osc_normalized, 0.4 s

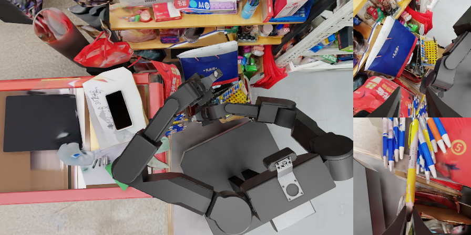R 348 116 296, 15 47 -87, 98 -15 8, 6. L 421 62 676, 11 -56 -82, -98 -18 -1, 29. Camera 289 255 1654, 7 -4 -100, -43 -90 0

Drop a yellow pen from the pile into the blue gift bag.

[0.092, -0.049, 0.140, -0.001, 0.000, -0.001, 0.97, 0.000, 0.000, 0.000, 0.000, 0.000, 0.000, 0.40]
